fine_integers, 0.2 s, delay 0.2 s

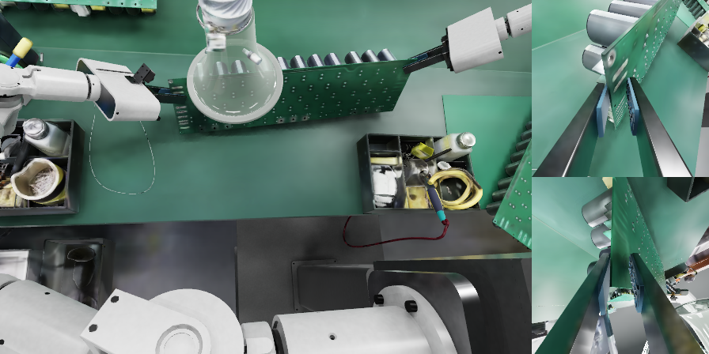R 540 -110 163, 0 66 -75, -86 38 33, 17. L 460 446 127, 27 -74 -62, -75 -56 34, 15. Camera 94 369 809, 25 -16 -96, -5 -99 15
54040,-10983,16339,-13143,23039,8616,1658,46016,44574,12742,21900,-8870,7647,1541

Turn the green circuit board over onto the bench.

53600,-10957,16102,-12859,23396,8856,0,45586,44569,12940,21965,-8537,7554,0
